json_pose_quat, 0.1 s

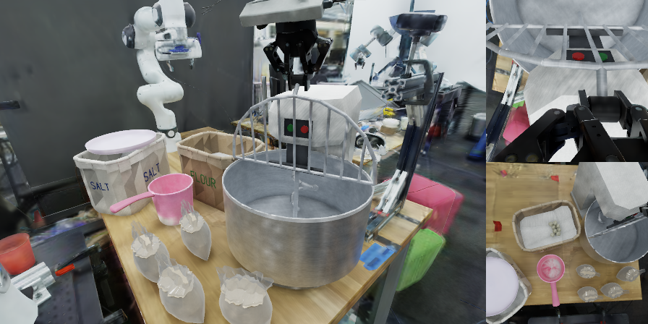R 648 -137 447, 30 12 -95, -38 92 -1, 32. Camera 218 -506 508, 54 74 -40, 80 -60 -4
{"arm": {"position": [0.648, -0.137, 0.447], "rotation": [0.161, -0.193, 0.968, 0.029], "gripper": 0.032}}

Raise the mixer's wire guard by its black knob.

{"arm": {"position": [0.671, -0.128, 0.447], "rotation": [0.156, -0.188, 0.969, 0.029], "gripper": 0.000}}
